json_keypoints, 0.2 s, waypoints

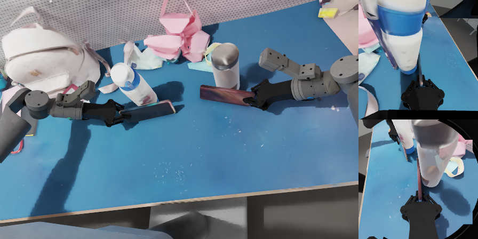R 429 -223 40, 6 83 -56, 97 -18 -16, 8. L 374 145 48, 9 -82 -57, -96 -21 17, 8. Camera 155 -206 700, 29 25 -92, 8 -97 -24
{"right": {"points": [422.3, -322.4, 107.5, 415.5, -220.6, 42.8, 443.0, -225.6, 38.2]}, "left": {"points": [363.8, 243.9, 115.8, 360.6, 142.5, 50.2, 387.5, 148.5, 45.6]}}

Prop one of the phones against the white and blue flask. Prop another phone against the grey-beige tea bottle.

{"right": {"points": [421.6, -322.7, 107.1, 397.0, -217.4, 45.8, 460.2, -229.0, 35.0]}, "left": {"points": [363.8, 243.9, 115.8, 343.0, 138.5, 53.2, 405.2, 152.4, 42.6]}}
